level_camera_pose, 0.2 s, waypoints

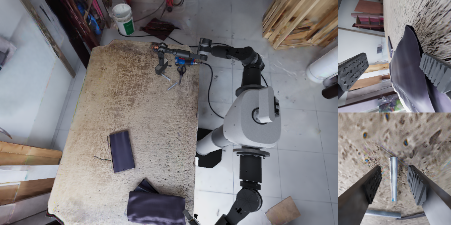R -62 1405 854, 0 100 -1, 63 0 78, 39. L 119 1321 -309, -63 26 73, 18 97 -19, 80. Camera 1436, 0 95 31, 100 0 0
R485851463500600499563500578039 L530830173437526573518597481080

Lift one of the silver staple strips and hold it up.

R484853463501600499562500578030 L529830172437526573518597481080
